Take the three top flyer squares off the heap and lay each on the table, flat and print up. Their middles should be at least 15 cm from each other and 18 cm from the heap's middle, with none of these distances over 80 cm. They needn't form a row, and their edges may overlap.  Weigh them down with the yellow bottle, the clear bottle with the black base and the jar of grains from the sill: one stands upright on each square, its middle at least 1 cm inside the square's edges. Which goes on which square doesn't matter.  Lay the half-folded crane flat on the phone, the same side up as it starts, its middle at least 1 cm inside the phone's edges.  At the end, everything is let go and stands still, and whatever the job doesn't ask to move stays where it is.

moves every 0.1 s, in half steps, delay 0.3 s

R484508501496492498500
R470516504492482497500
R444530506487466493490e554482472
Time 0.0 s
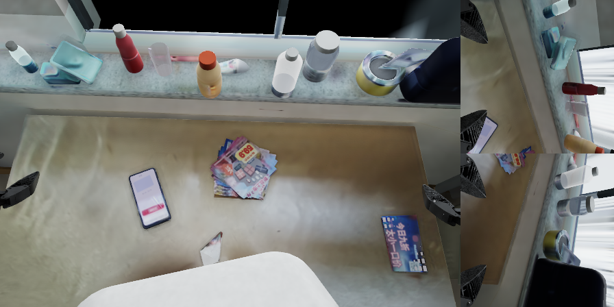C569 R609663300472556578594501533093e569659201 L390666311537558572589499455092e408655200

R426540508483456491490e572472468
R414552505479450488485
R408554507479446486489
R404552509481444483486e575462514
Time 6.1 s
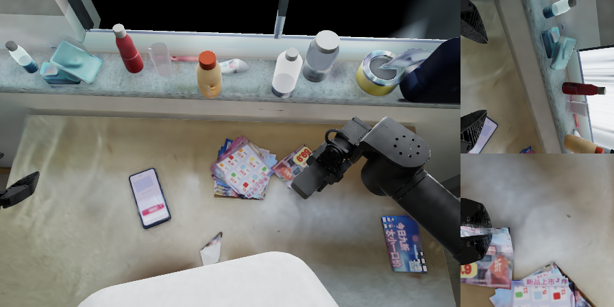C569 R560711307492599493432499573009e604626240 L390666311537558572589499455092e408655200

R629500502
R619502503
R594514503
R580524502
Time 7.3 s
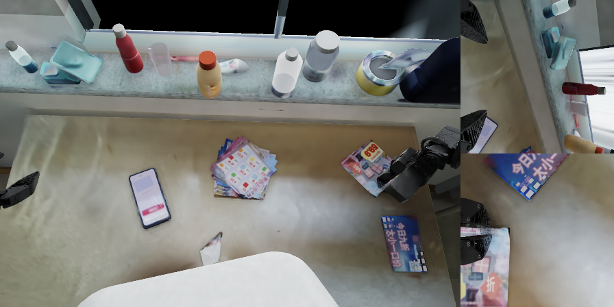C569 R607721307492599493433500574010e607619242 L390666311537558572589499455092e408655200

hold
hold
hold
hold
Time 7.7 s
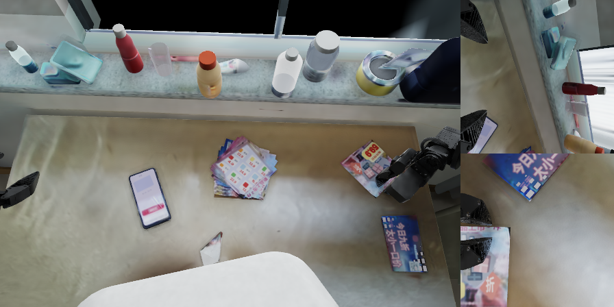C569 R607721307492599493433500574017e608619242 L390666311537558572589499455092e408655200

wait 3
R498478500
R498456500
R476454504
R450466502
R404484503
R380496503500496500500
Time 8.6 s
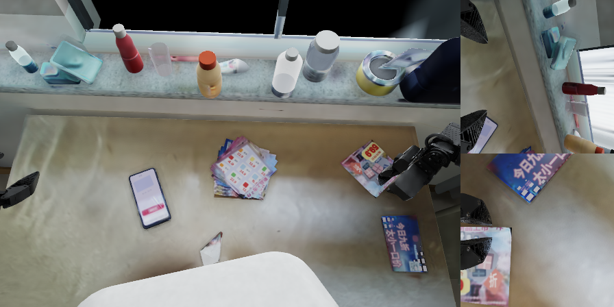C569 R606715307493599493434500575017e610618240 L390666311537558572589499455092e408655200

R358502503500492502500
R354502505500492502500
R356504505e457552515
R356504505e447556518
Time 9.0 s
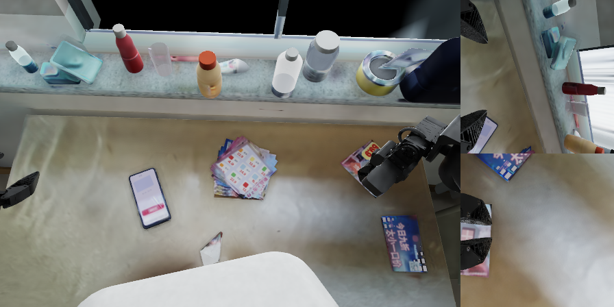C569 R584712309493600493433500574017e609621238 L390666311537558572589499455092e408655200

R352502506500496504500
R356500507
R362500505
R368498506500496500500
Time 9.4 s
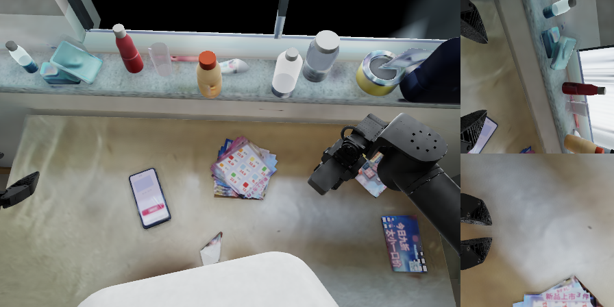C569 R556713310493599493431500573017e599630242 L390666311537558572589499455092e408655200

R390498507
R410498507500496502500
R444500506
R464500505
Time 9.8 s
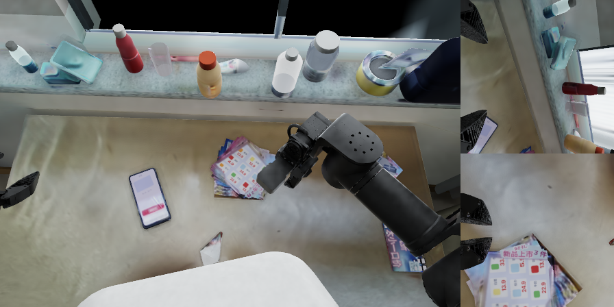C569 R533713311493599492430500571017e589636248 L390666311537558572589499455092e408655200

R486500503
R494500500e501492508
Re505492508
hold
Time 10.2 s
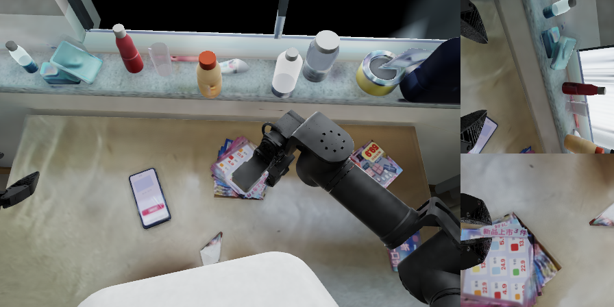C569 R521713312492599492429500570017e581637252 L390666311537558572589499455092e408655200

hold
hold
R491504491
R480510479
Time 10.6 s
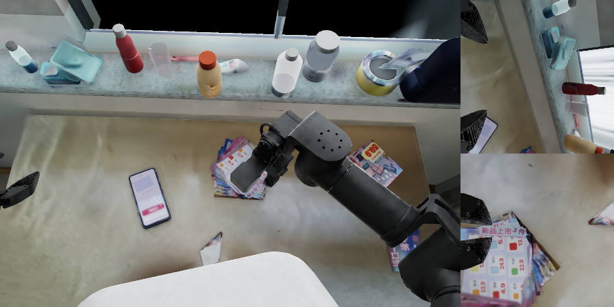C569 R521713312492599492429500570017e581637252 L390666311537558572589499455092e408655200

R474518470
R472520470
R482524481
R491528491e496498504
R500528496e498494506
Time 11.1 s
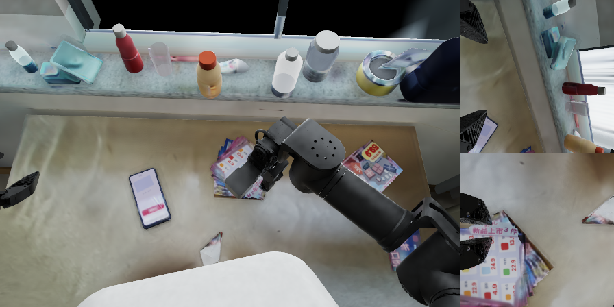C569 R518716308492599493429500571017e581638251 L390666311537558572589499455092e408655200

R504522500
R502512500500502498483
R498504498500500498483
R498500498500500500489
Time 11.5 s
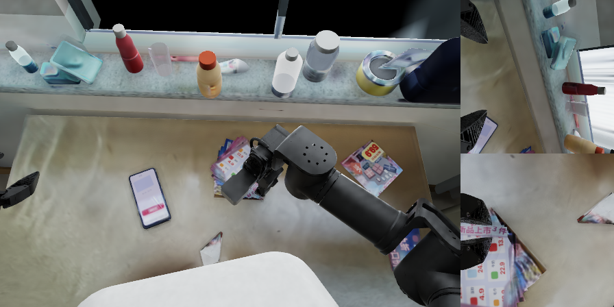C569 R517720307492599492429500571017e580639251 L390666311537558572589499455092e408655200

R498500498500498500492
R500500498500500500492
R500502498500500500492
R500484498
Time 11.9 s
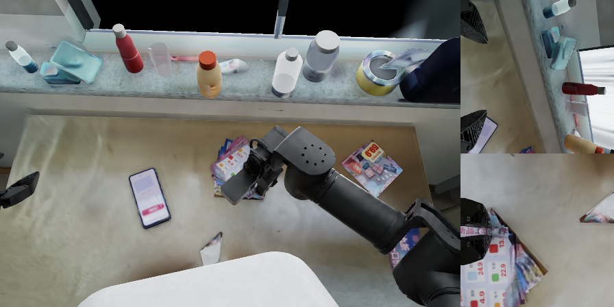C569 R516721307493599493429500571009e580639251 L390666311537558572589499455092e408655200

R500466498
R500462502
R500468506
R500482504
